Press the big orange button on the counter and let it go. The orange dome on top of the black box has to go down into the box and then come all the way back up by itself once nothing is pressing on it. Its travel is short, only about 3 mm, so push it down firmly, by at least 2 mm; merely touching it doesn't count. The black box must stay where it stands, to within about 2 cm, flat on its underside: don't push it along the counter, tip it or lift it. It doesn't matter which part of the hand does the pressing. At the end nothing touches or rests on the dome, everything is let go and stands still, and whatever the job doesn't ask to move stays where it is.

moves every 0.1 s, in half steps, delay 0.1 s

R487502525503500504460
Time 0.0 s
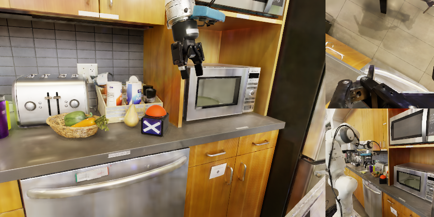C516 R524521403524596487441503419087e609437353

R475502550503500505460
R462506577506500509460
R456510596506500511460
R452514606506498511460
R462512583504498507460
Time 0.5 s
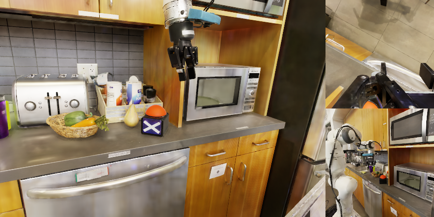C516 R519522413518598490440503420047e606437356

R461514581504496507460
R458516584506496509463
R455518593508496511473
R464514576505496507483
R465520578505496507493
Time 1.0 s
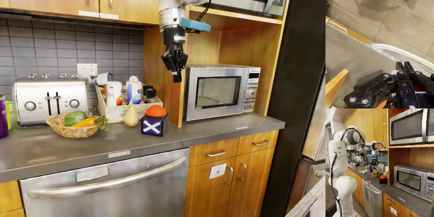C516 R512526426513599492440501420000e600439363

R462526583506496509500
R457530592508498511500
R468526576505498507500
R468532576505498507500
R467536572505496507500
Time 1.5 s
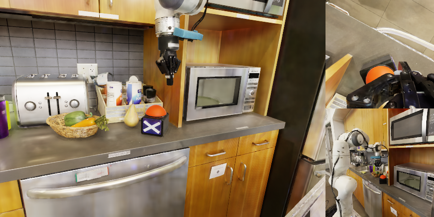C516 R506531437507600495440500420000e595442370

R467536572508496509500
R472536565507496507500
R480526553505496505500
R484522544505496505500
R487518537505496503500
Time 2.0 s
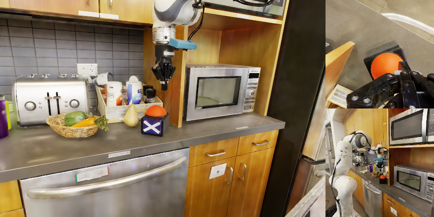C516 R502538446503600497440500420000e591444375

R488518533505496503500
R492516530505496503500
R492516530505496503500
R494514530
R495514527
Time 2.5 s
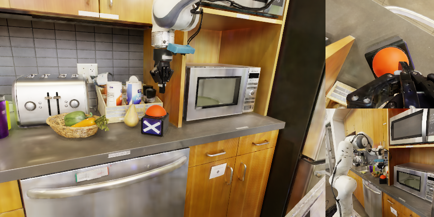C516 R500541449501600498440499420000e590446377

R495514527
R496508523
R498504521
R498500519
R500500518
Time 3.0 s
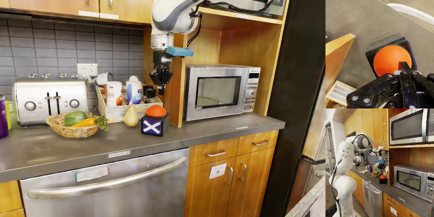C516 R499543450501600498440499420000e589446378

R500500518
R501500514
R500500510
R499500504
hold
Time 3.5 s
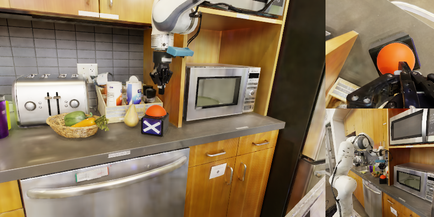C516 R499543452501600500441500419000e588447379

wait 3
R485518505
R472534512
R470536514
R474544511
R479544506
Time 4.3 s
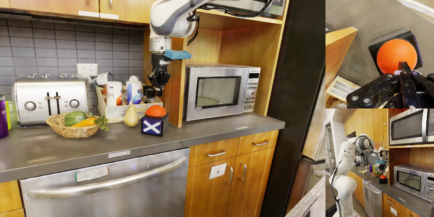C516 R497547454501600500442500419000e586449381

R484538503
R490532500
R491526498
R495522497
R497518496
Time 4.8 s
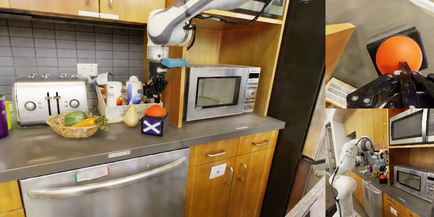C516 R495554455501600499442500418000e584451384

R497518495
R499518494
R501520494
R501516494
R500514492
